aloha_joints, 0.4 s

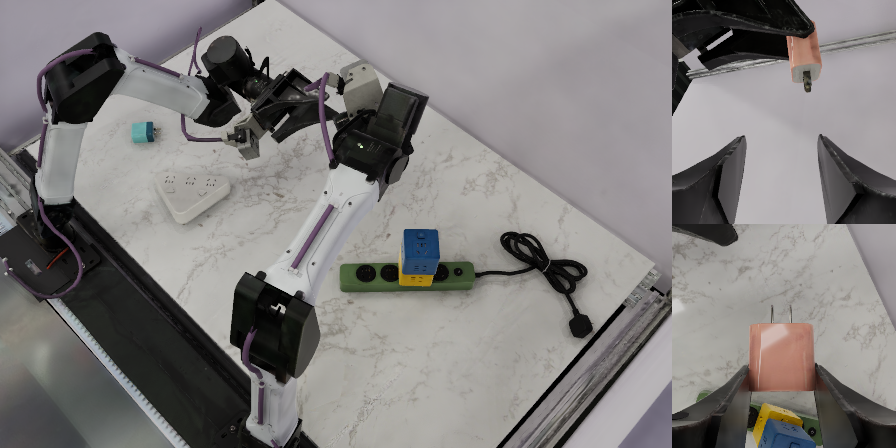R joints 15 100 107 -48 -29 -42, 424 -116 296, 50 66 -56, 86 -43 27, 42. L joints -19 115 71 66 70 88, 424 2 292, -1 -99 13, 31 -13 -94, 49. Camera -149 -602 1175, 40 40 -83, 71 -70 0
[-0.337, 1.999, 1.233, 1.149, 1.230, 1.539, 0.58, 0.267, 1.738, 1.865, -0.835, -0.505, -0.725, 0.49]

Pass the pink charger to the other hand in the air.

[-0.355, 2.022, 1.238, 1.069, 1.207, 1.565, 0.57, 0.254, 1.706, 1.789, -0.793, -0.595, -0.786, 0.00]
